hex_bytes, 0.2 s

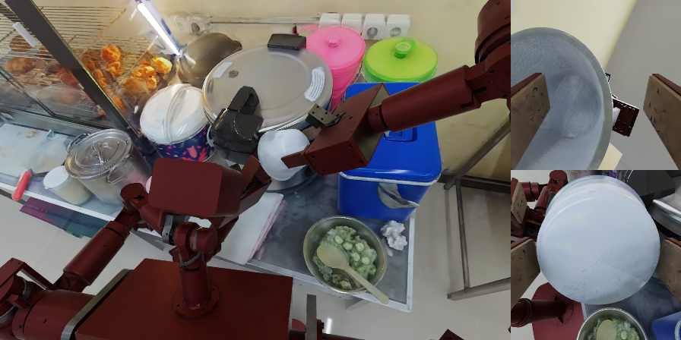R 25 379 279, -68 68 27, 51 18 84, 72. L -46 400 272, 55 -77 30, -47 -59 -65, 55. Base. Head -10 66. Camera 841, -12 84 53, 99 15 0

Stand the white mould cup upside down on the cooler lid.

8018026E780080080010C800800800800800800409800800800800800
